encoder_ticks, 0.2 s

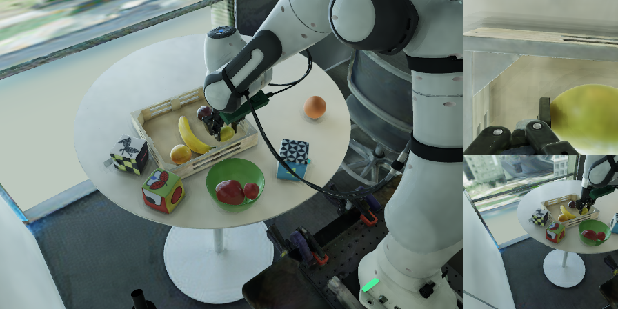R joints -5 29 11 -119 -11 146 15, 579 62 52, -3 -1 -100, 0 100 -1, 56. Camera -72 493 879, 53 -37 -76, -57 -82 0
1992,2380,2172,693,1924,3711,2219,56

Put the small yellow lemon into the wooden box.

1992,2412,2168,710,1919,3745,2214,22
